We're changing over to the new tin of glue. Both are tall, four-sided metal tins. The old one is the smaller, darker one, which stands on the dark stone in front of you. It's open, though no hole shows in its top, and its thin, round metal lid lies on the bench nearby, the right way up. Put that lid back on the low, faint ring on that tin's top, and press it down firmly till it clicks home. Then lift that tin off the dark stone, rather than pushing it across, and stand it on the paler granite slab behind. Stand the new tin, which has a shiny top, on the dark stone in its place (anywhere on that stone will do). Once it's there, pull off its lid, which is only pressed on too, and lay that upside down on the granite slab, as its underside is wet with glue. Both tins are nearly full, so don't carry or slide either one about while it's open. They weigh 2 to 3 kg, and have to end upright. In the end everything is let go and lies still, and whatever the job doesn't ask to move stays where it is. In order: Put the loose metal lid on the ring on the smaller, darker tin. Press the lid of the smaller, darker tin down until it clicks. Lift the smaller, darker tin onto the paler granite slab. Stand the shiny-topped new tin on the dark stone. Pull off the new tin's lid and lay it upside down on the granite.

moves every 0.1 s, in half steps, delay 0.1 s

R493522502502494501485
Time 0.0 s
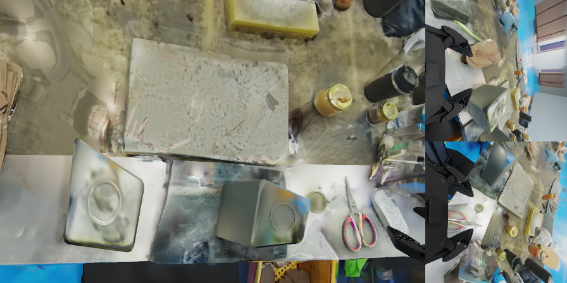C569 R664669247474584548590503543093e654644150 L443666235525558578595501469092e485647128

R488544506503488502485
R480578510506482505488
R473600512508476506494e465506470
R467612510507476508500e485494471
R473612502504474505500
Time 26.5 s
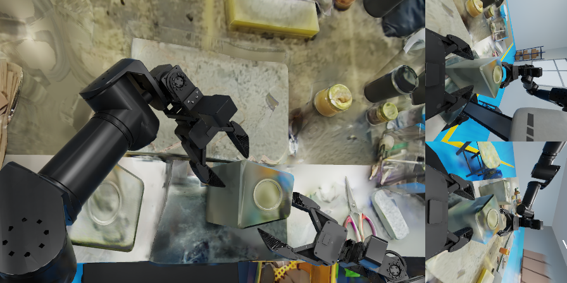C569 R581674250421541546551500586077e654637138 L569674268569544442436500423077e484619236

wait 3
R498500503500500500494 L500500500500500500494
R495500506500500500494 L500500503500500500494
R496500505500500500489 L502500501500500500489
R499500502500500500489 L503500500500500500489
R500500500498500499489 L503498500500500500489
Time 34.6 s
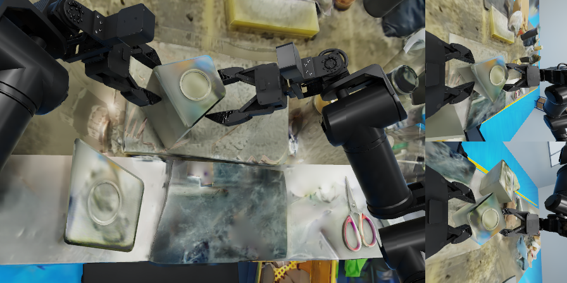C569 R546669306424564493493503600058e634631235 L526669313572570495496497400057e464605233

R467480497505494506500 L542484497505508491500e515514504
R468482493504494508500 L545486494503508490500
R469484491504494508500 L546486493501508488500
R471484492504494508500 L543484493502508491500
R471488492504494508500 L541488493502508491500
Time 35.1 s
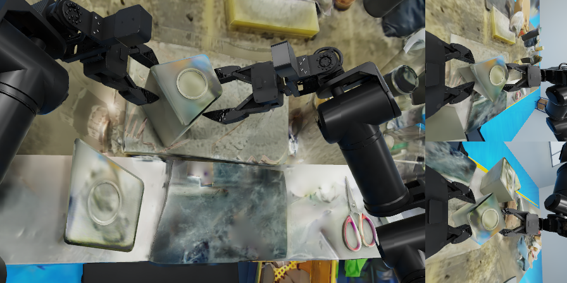C569 R546671307424565492492503600058e632630236 L525672314571570496497498400056e465607233

R476496492502496507500 L533496493502508491500
R482502491502496507500 L528502494502508491500
R490510490501496506500 L516508495501506493500
R497518490 L505516496
R495516491 L505514496
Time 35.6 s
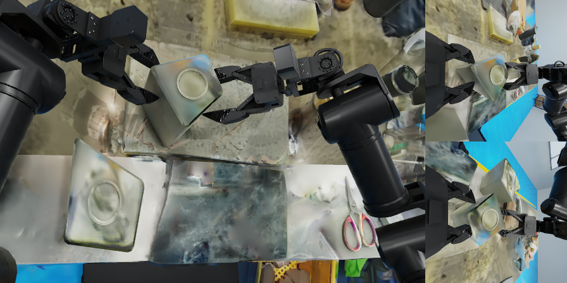C569 R546671307422562492490500599058e633631235 L526672315574567495493499400056e468608234

R495514491 L507508498
R493510492 L510502497
R493508492 L510502497
R493508492 L510502497
R493508492 L510502497
R493508492 L510502497
R493508492 L510502497
R507504491499500502535 L496500502500502500539
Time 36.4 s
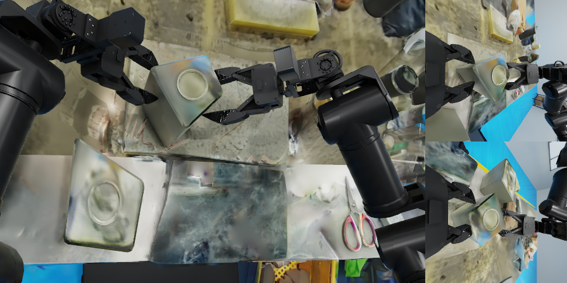C569 R546672307422562492489500599058e633631235 L525673315574567494493499400054e469609235

R519498489499500502535 L482500507500502500539
R529480489498500499527 L470478510500498500530
R530462488500500500511 L467452510500498500513
R526434482 L450426489501496498500
R528414476 L433416469502490497500
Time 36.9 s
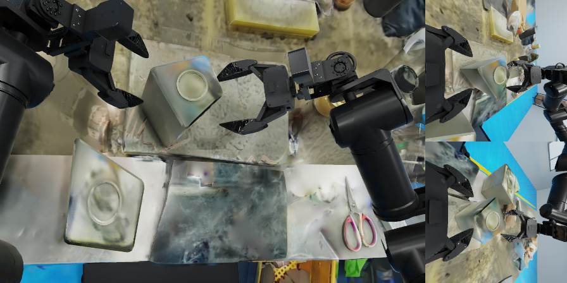C569 R551667305422562492490500599092e638631233 L520668314574567493493498400092e467607233

R505414461505496496500 L427444434503480492500
R494450472505496496500 L463476446502484494500
R481456463508494496500 L464498422499482494500e414504398
R464478439513494487500 L463490403504472488500e404496360
R439488422523488483500e488512496 L438492384503466490500
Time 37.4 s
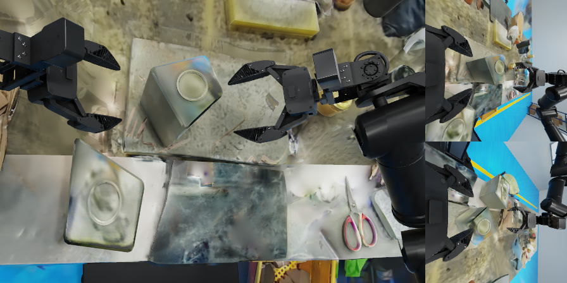C569 R552652297425566494488497599092e644628233 L507659300578562509511500401093e441602211

R431500413522486482500e479514501 L442492379502466491500
R430502411519486482500 L443494380501468488500
R431502413522486482500 L447502378501468488500
R429502415522486482500 L449512377500468490500
R431520419514490488500 L464524371500474490500
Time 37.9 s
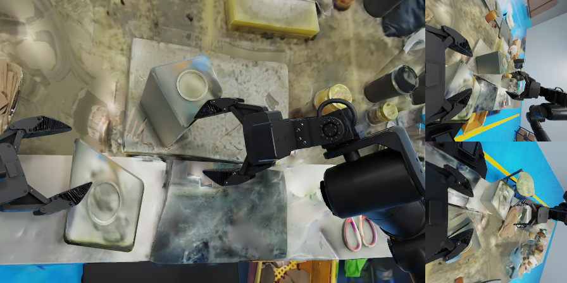C569 R535652277438578502478480595092e639629234 L493656272577552536541502409093e426588172

R432534425508492493500 L474536371500476490500
R446542436 L481538387499480492500e514434455
R454540445 L483530404501482493500e512450479
R468532460 L488526427499488494500
R474524468 L489520446496490495500
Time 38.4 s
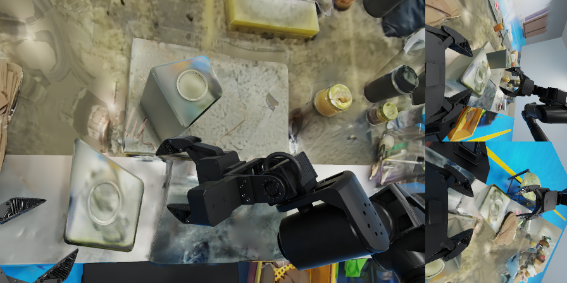C569 R521660262442581504473476593092e629632236 L488662245573544552557501418093e428572156

R488512483 L492510474
R497506490 L496506492
hold
hold
hold
hold
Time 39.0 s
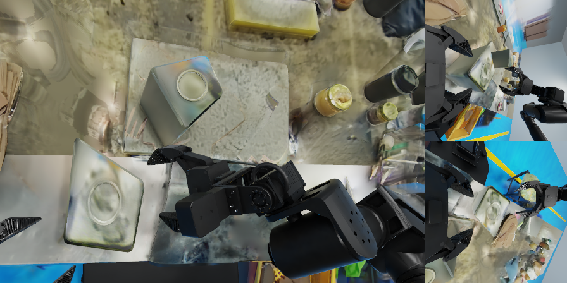C569 R519663259442581503472476593092e627634234 L486664240572544554560499420093e429571155

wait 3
R493530502 L503522502502500501491
R488560506 L509544505502500501491
R491580498 L512554501500502500493
R492580494 L509556502
R489568491 L509546505
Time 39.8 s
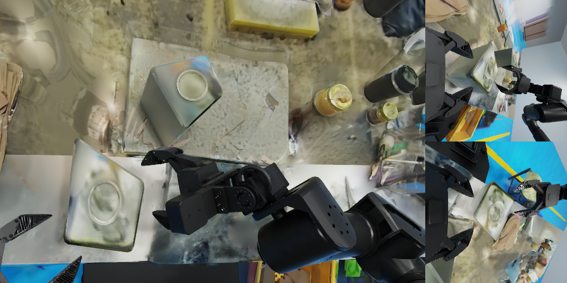C569 R517672260441581504472475593092e627637231 L488671241572544554560501420084e427576158

R486556492 L514536505
R483538492 L514524508
R488530493 L514518505
R494514495 L506508502
R497506498
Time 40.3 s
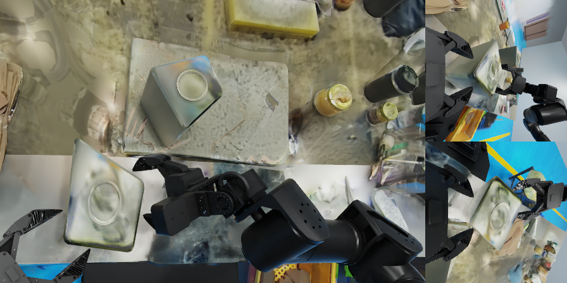C569 R514684259442581503473476593092e625642227 L491679243572544554560500420084e426583162

hold
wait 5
R496500492 L500500500500500500494
R493498487 L500498500500500500494
R487498480 L500498500500500500489
R487496480 L501498498500500500489
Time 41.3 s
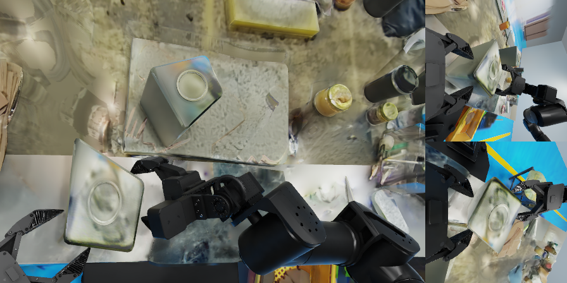C569 R513685257442581504473476593092e624642226 L491679243572544554559501420079e426584162

R487496475 L502496501500498500489
R482496468 L499496504500498500489
R483496469498496503500 L499496507501498498489
R485496471498494503500 L501496508501498498489
R486494469498492503500 L501496508501498498494
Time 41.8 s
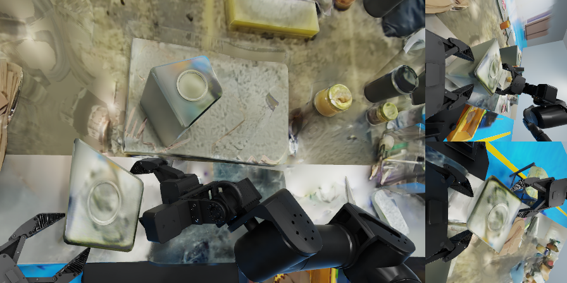C569 R512685258443582507476475594093e623643226 L491679242572545553559500419070e426583162

R486494469495492504500 L501496508501498498494
R486494469495492504500 L501496508501498498494
R486494469496492502500 L501496508501498498504
R488494470496492502500 L501496508
R488494470496492502500 L501496508
R482492461496492502500 L506488512
R477490454496492502500 L511480516
R472486451496492505500 L514472521
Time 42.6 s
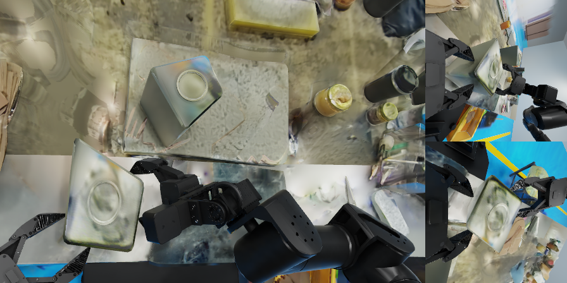C569 R512685258443582508477475594093e623643226 L491679242572545553560499420070e426583162

R468482447496490505500 L520464526
R468482447495488504500 L522464527505500496500
R466476449494486505500 L525458530509500495500
R465472450495484506500 L527450534511500493500
R465466450495484506500 L529440535511500493500
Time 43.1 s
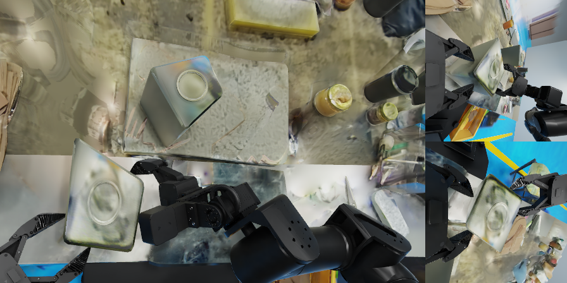C569 R512685258444582510479475594093e621643226 L491679242570549552560499420069e426581161

R465462450495486506500 L530430536512500491500
R466452449497486508500 L532422537512502491500
R466444449497484508500 L533418536513502490500
R465442447497482508500e487482520 L530418536515500491500
R465444447495482509500 L531422534515502491500
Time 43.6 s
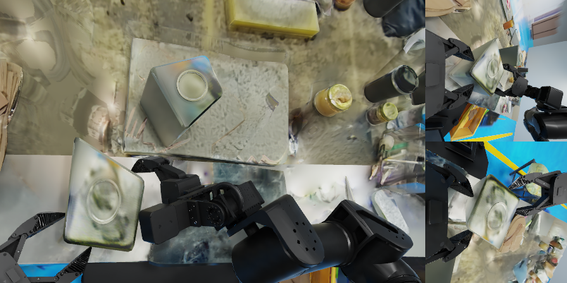C569 R512681258445583510479476595093e620641228 L492675242570551551560497420069e427577158

R465456447497484510500 L531432534515502491500
R464466445497484508500 L533444533515502491500
R466472443497482508500 L534448531513502490500
R464472445497482508500 L534450531513502490500
R464474445497482508500 L534450531513502490500
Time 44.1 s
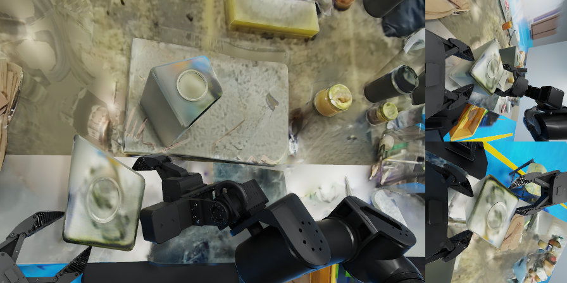C569 R512678259445583510480475595093e620639230 L492671243569551551560498420070e427574157

R464474445497482508500 L534448531513502490500
R464474445497482508500 L534448531513502490500
R464474445495482509500 L534448531516502489500
R464474445495482509500 L534448531516502489500
R466474443497482508500 L534448531514502488500
R466474443497482508500 L532448530513502490500
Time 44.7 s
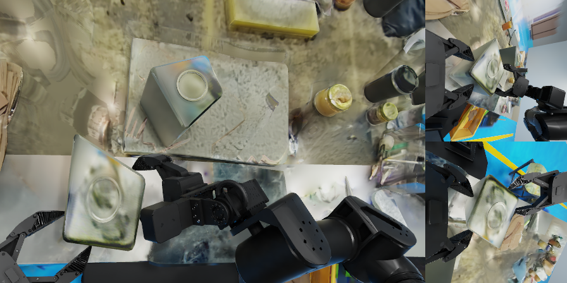C569 R512678259445583510480475595093e620639230 L492672243569551551560498420070e427575157

R466474443497482508500 L532446530513502490500
R476470443497482508500 L541444529513502490490
R484468445497482508500 L549440528514502488490
R500500500500500500500 L500500500500500500490
R500500500 L500500500
R506504502 L506484512505500496504
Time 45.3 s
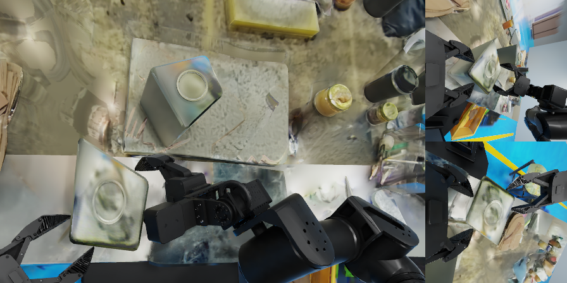C569 R514678259445583510480475595093e621639230 L493672242569552551560498420063e427574157

R504500495 L505486506
R501498496 L505492504
hold
hold
hold
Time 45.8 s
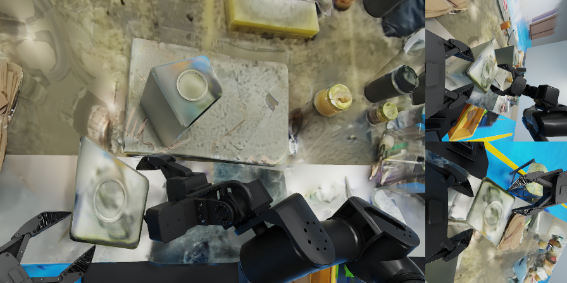C569 R515678259445583510480475595093e622639230 L493670243570550552560499420068e427574157

hold
R506500505 L498500496500500500516
R511500511 L495500491500500500516
R510506513497490500500 L492510494501500498512
R508512509497480500500 L493524499504500495505
R512516514499478502500 L496530502505500494500
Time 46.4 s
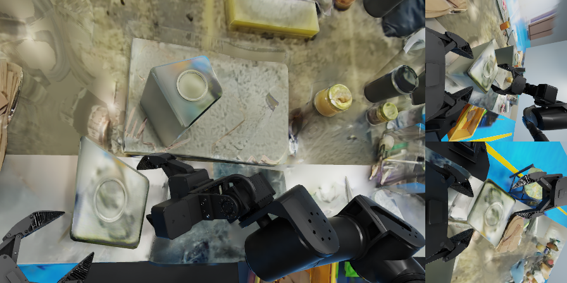C569 R515678259444583505474476593093e625639230 L493671243570548552560499420083e427575157

R511514516499478502500 L496532502505500494500
R511516516499478502500 L500530503
R507518513499478502500 L505530504501500498500
R503520510497490500500 L508520506
R495520506 L505516504
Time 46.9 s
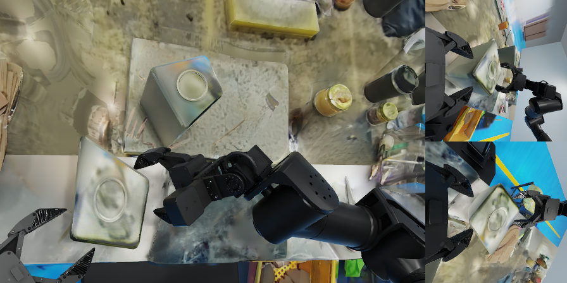C569 R517682260442581491455477586093e630636231 L493677244572543554560500420084e426583162

R493510502 L502508501
R497506500 L500506500
R500504503 L498504499
R500504503
R500502503
R500502503
R500502503
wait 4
R498500499 L500500497500500500494
R496500495 L500500497500500500494
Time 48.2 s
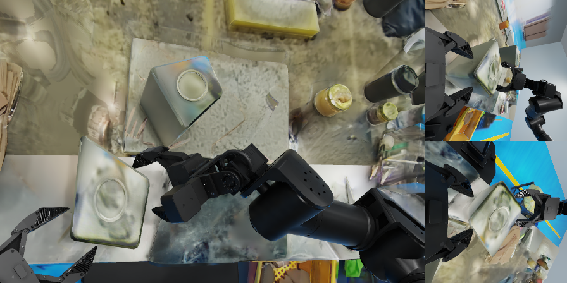C569 R516684260442581491455478586093e629637231 L494679244572543554560500420083e426585163

R493498487 L500500497500500500489
R489496481 L501498498500500500489
R487496477 L501500498500500500489
R486496472 L501500498501500498489
R486496472 L502498501501500498489
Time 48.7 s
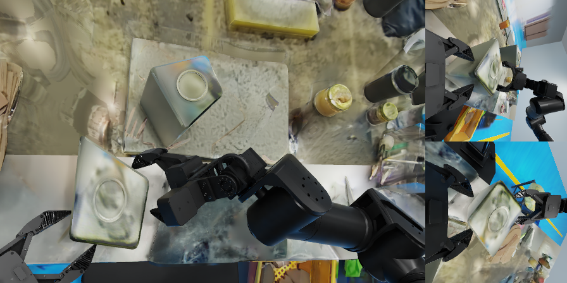C569 R515684260443582493457477587093e628637231 L494679243572543554560500420070e426585163

R488496473499494502500 L500498503500500500489
R488496473499492502500 L503498502500500500489
R488496473498492503500 L505496504501500498489
R488494473498494503500 L505494504501500498489
R488494473496494502500 L505494504501500498494
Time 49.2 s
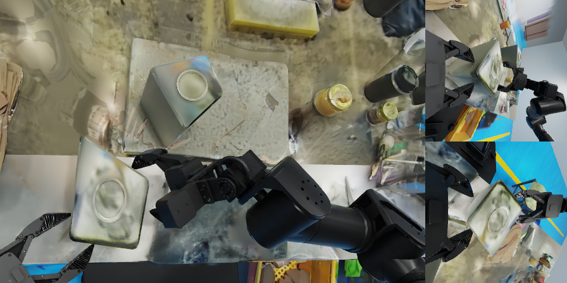C569 R515685260443582494457476587093e628637231 L493680243572544554560500420064e426584163

R488494473496494502500 L505494504501500498494
R488494473496492502500 L506494505501500498494
R488494473496492502500 L506494505501500498504
R484492465498492503500 L508486509501502498490
R479488458498494503500 L512480514
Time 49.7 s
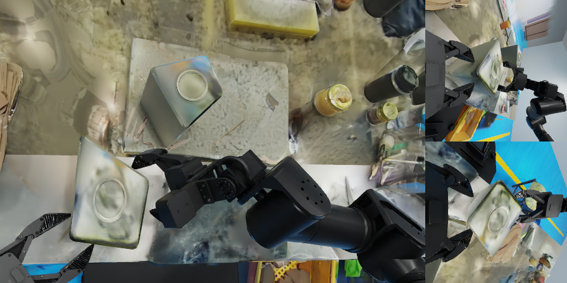C569 R515685260443582494457476587093e628637231 L493680243572544553560499420064e426584162

R474482452496492502500 L517472521504504498504
R469478448495490504500 L519464525505506496500
R467474451496488505500 L522458527506504495500
R466468453498486506500 L525452530509502495500
R467462451498486506500 L528442532511500493500
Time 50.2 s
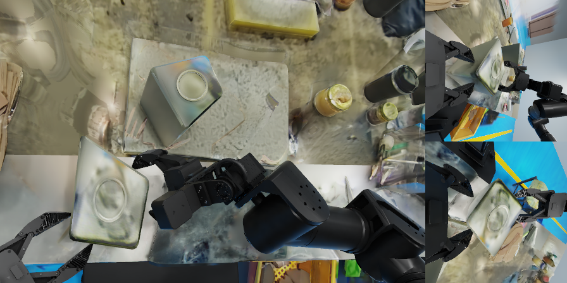C569 R515684260445583496460477589093e627637231 L492680243572548550558498418062e426582161

R467458451497486508500 L531432534511502493500
R467448451498484509500 L531420534512502491500
R467440451498484509500 L530414536515502491500
R460440441497482510500e486486515 L528430532515502491500
R455446440497480510500 L521450529512500491500
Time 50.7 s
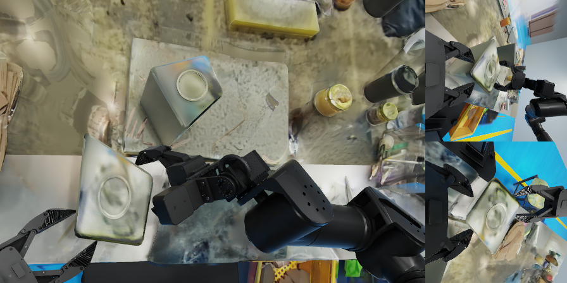C569 R516681261446584497462478590093e626636233 L494674244572549549558498418062e426579159

R463466443497482508500 L530454530512500491500
R453462420494478511500e485500503 L523468523509502495500
R458468427495480509500 L520472520509500495500
R459470428495478509500 L520474520508500493500
R459470428494478508500 L520472520508500493500
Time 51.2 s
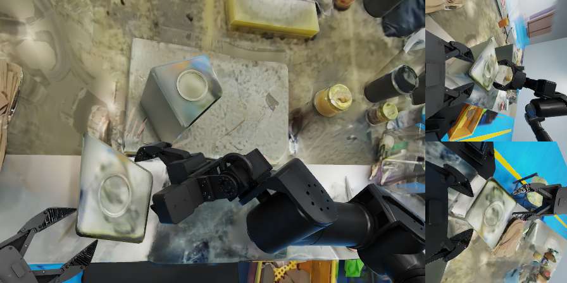C569 R516679263445584500463476590093e626634234 L495671245573547550558499418062e427578159

R459470428494478508500 L518472519508500493500
R459470428493478509500 L518472519508500493500
R459470428494480511500 L518472519508500493500
R459470428494480511500 L517472521508500493500
R459470428495478509500 L518472522508500493500
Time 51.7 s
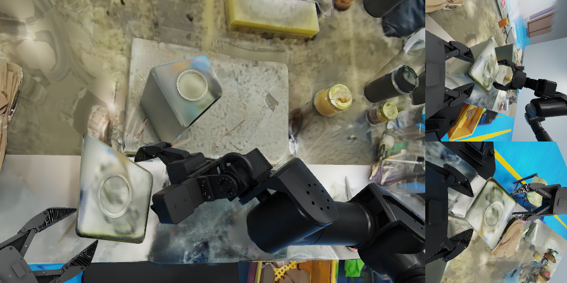C569 R516679263446584499463477590093e626634234 L495672245573547550557498418063e427578159

R500500500500500500500 L520472520508500493500
L518472519508500493500
R495496491 L517474518508500496500
R493496487 L513476515508500496500
R491496485 L512476514506502495500
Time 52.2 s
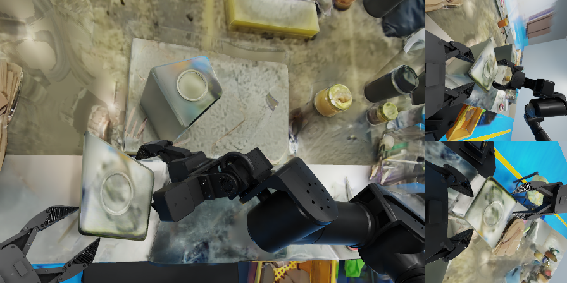C569 R516679264446584500464476590093e626634234 L496671245573546551558499419062e426579159

R492496484 L512476514506502495500
R492496484 L512476514505500496500
R492496484 L512476514505500496500
R492496484 L512476514506502495500
R492496484 L512478514506502495500
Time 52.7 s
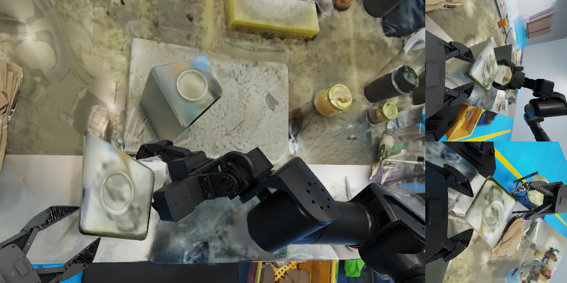C569 R516679264446584501464476590093e626634234 L496671246573546551558499418061e426579159

R492496484 L512478514508500496500
R491496483 L512478514507500498500
R491496483 L511478511505500496500
R491496483499494502500 L511478511505500496500
R491496483499494502500 L510478513506500495500
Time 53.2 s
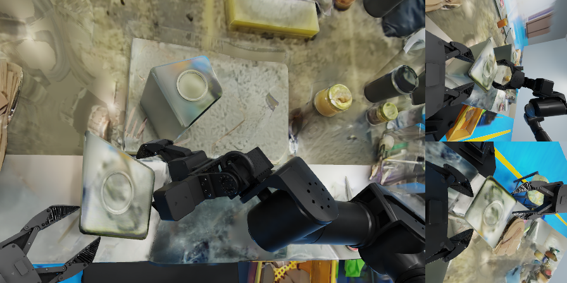C569 R516679265446584501464476590093e626634234 L496671246573546551558499418061e426579159

R492496481499494502500 L510478513506500495500
R492496481499494502500 L511480511505502496500
R492494481 L511480511505502496500
R492494481 L510478513505500496500
R490496480 L511478511505500496500
R490496480 L511480511505500496500
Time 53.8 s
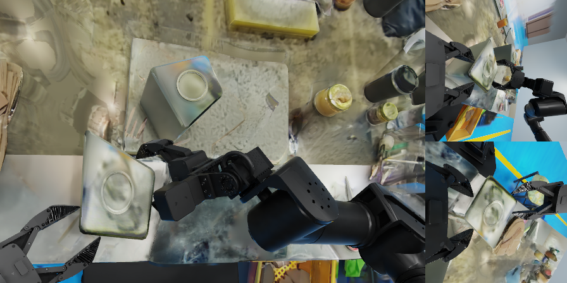C569 R516679265446584501464476590093e626634234 L496671246573546551558499418061e426579159

R490494480 L510480513506502495500
R490494480496494502500 L510480513506502495500
R490496480496494502500 L511480511505500496500
R490496480 L511480511
R490496480 L510480510505500496500
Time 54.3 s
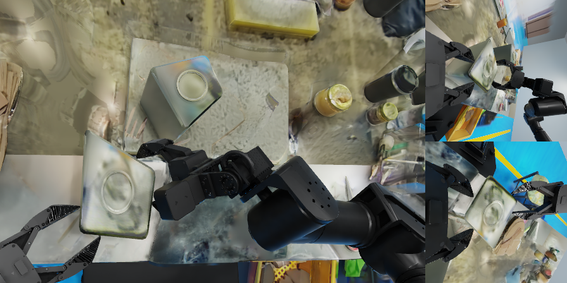C569 R516679265446584501464476590093e626634234 L496671246573546551558499418061e426579159

R490496480 L510480510505500496500
R490496480 L510480510505500496500
R498496493 L501494493505502496532
R506498505 L488510476505502496532
R509502507499494502500 L484530478501496498525
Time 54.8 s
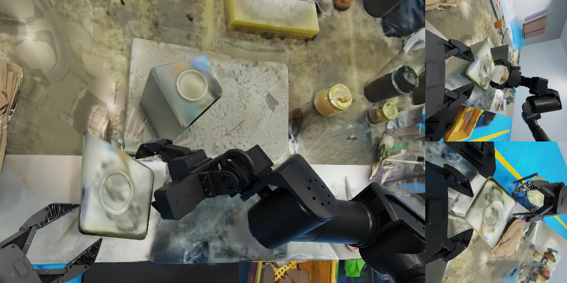C569 R516679264445584499462476589093e627634234 L496669245574543552557501418075e426579159

R508504509499494502500 L491528495500490497510
R508506506498488503500 L502528504501492498500
R511508509496484505500 L500538503501492498500
R511514511496484505500 L503540502
R509518512496486505500 L506544499
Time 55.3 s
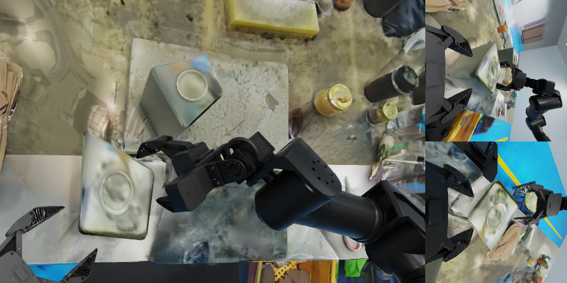C569 R517680265443582492454477586093e630633234 L494676245571541558563502422093e426583162

R505518506498494503500 L508532503
R502516504 L509524502
R497508498 L506510502
R500504497 L503504500
hold
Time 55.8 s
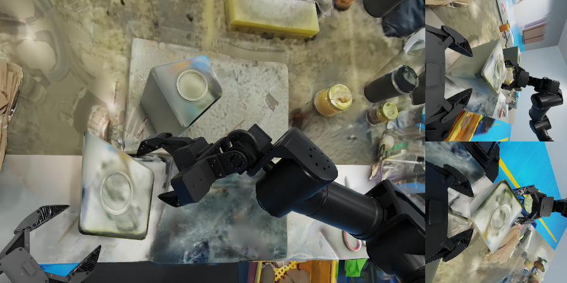C569 R518684267442580488450477583093e631633234 L495683246570541558563501422093e426589166

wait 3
R499500494501502498500 L508502506499500502494
R497500488504504498500 L516502512495498504494
R495500481 L513494513496498502489
R493500479 L505488506500500500489
R493498482 L498494503502500501489
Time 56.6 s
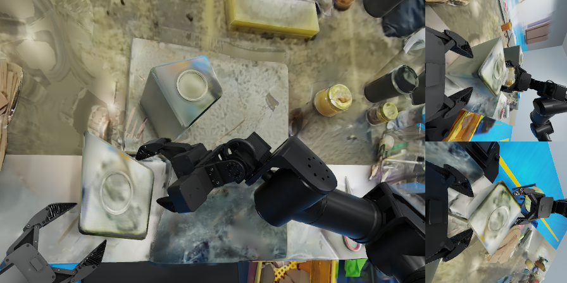C569 R518684265442581490451475584093e631634233 L497684247569544557564500423086e426589166

R490498480 L500494503501500498489
R488498473 L500494503501500498489
R484496468 L500496503500500500489
R486496469496496502500 L499496504502500501489
R486496469496494502500 L501494506502500501489
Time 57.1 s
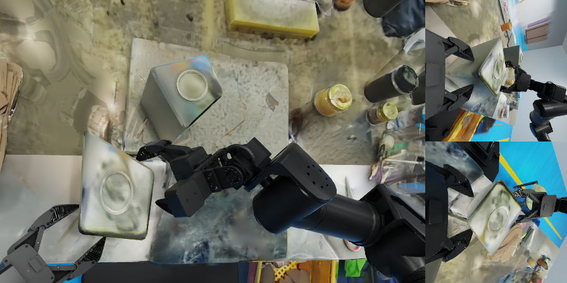C569 R518684264443582493454475585093e631635233 L497684247570544557563500423072e426589165

R488496470496494502500 L501494506501500498489
R488496470496492502500 L502494507501500498489
R488496470496492502500 L504494508501500498489
R488496470496492502500 L504494508501498498494
R488496470496492502500 L504494508503498500494
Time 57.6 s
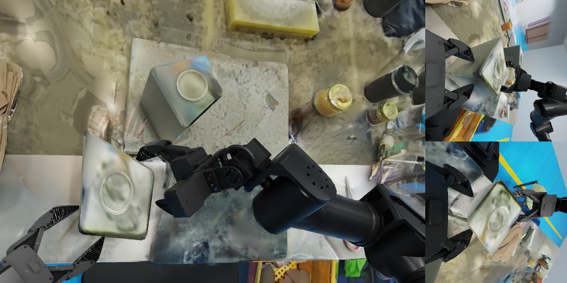C569 R518685264443582493454475585093e631635233 L497684246570545556563500422069e426589165

R488496470496492502500 L504494508503500500494
R488496470496492502500 L504494508501500498504
R488496470496492502500 L504494508
R488496470496492502500 L504494508
R488496470496492502500 L504494508
